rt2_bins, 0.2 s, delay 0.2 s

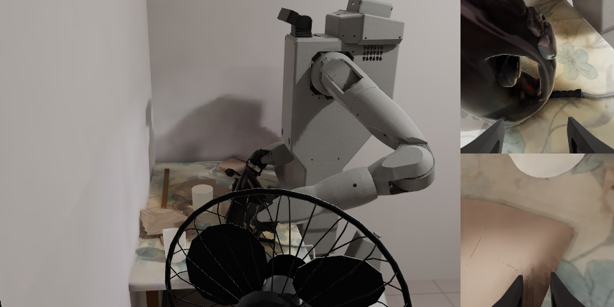R 332 -71 16, 57 38 -73, 31 -92 -24, 22. L 295 365 160, -13 -88 -46, -90 30 -32, 49. Camera 551 1733 893, -10 -93 -34, -99 11 0

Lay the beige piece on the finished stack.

0 130 130 134 131 126 128 255 128 128 128 128 128 128 115
